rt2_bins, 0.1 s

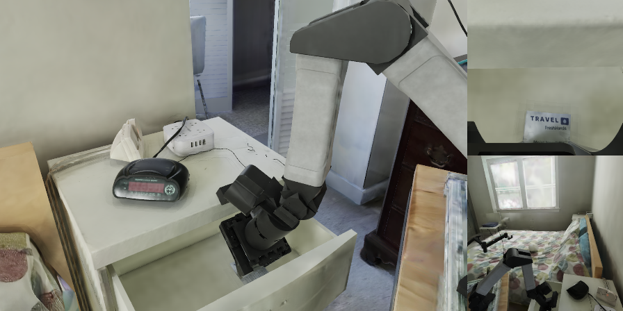R 340 169 67, 57 -1 -82, -2 -100 0, 52. Camera -84 498 617, 73 -49 -49, -56 -83 0

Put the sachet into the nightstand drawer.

0 128 128 125 128 128 128 97
